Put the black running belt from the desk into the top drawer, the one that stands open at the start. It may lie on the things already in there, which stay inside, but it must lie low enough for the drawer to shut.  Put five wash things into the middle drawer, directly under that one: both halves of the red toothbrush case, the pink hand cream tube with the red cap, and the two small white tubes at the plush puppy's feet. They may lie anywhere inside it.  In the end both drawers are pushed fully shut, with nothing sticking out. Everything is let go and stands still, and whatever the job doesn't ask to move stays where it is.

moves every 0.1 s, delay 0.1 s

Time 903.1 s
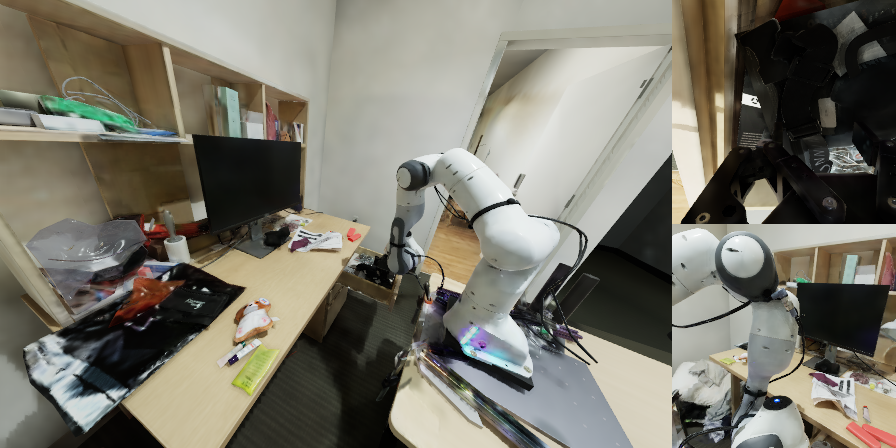C524 R588671474500593536403491523066e581517418

hold
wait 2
R501475500
R503451500
R517448501498500498460
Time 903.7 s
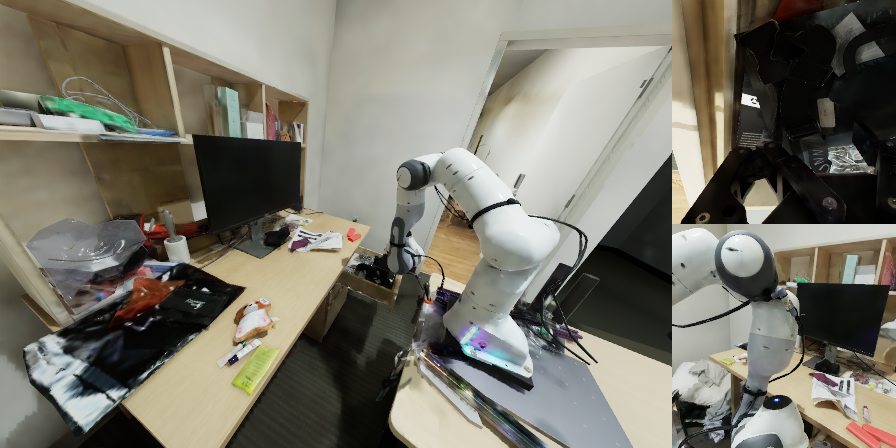C524 R588670474500593537403490523066e582516417

R533453500495500496460
R543466498492499495460
R550479498491499494460
R553487499491499494460
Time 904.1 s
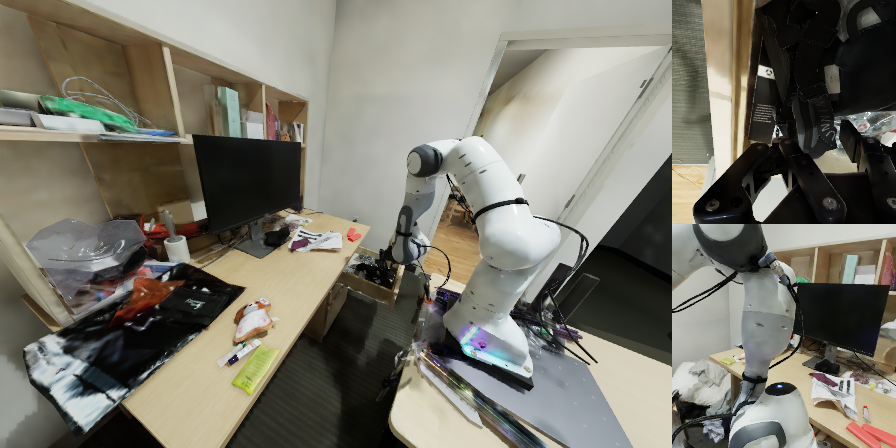C524 R595659476502594535403493525039e588505415

R552492500491498494465
R550494500491498494475
R549494502491498494484
R547494504492498495493
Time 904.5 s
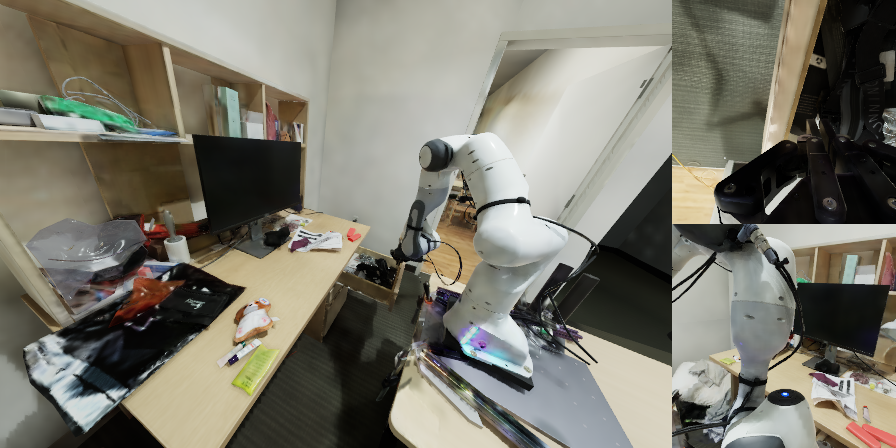C524 R611657475507596527403499526003e599500416

R546494506492498495500
R547495507492498495500
R547495507491498495500
R547500507491498495500
